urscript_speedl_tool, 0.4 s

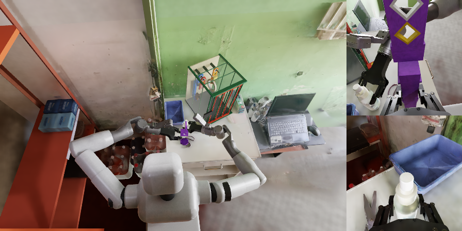R 76 1161 625, -80 43 43, 48 1 88, 40. L 31 1040 496, 91 42 -2, -2 1 -100, 30. Camera 1241, -1 85 52, 100 1 0

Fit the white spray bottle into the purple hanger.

speedl(in_tool([0.047, -0.001, -0.024, 0.00, 0.00, 0.00]), a=5) # right
rq_move(255) # right
speedl(in_tool([0.000, 0.000, 0.000, 0.00, 0.00, 0.00]), a=5) # left
rq_move(255) # left
